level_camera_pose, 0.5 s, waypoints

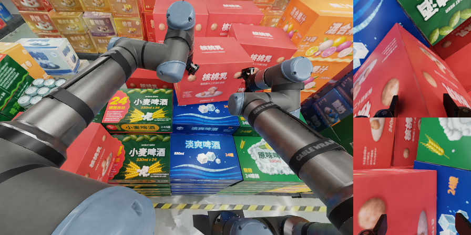R 339 498 530, -9 80 59, 12 60 -79, 87. L 48 418 560, 11 87 47, -78 -22 58, 61. Camera 1671, 2 83 56, 100 -2 0
R585624383491580559512560421087 L512605390511587547422478558061

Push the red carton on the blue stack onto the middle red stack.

R581624383494580560507560420088 L510603394512587547425477562023
